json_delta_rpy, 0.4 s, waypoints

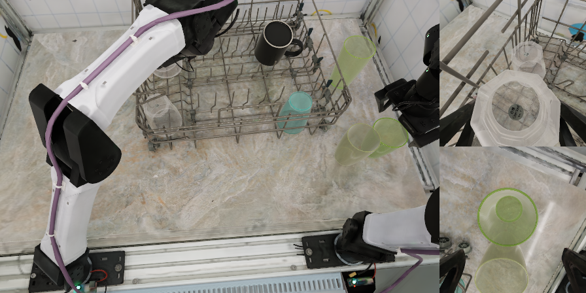R 235 -423 148, 4 -16 -99, -94 -34 2, 96. L 449 82 210, 62 42 -66, 53 -85 -4, 69. Camera -48 -4 686, 44 -4 -90, -8 -100 0

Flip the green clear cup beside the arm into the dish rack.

{"right": {"position": {"x": 3.7, "y": 2.8, "z": -26.3}, "rotation": {"roll": 0.4, "pitch": -0.5, "yaw": -0.5}}, "left": {"position": {"x": 1.3, "y": 12.7, "z": -17.2}, "rotation": {"roll": 3.1, "pitch": 0.8, "yaw": 0.4}, "grip": 0.49}}
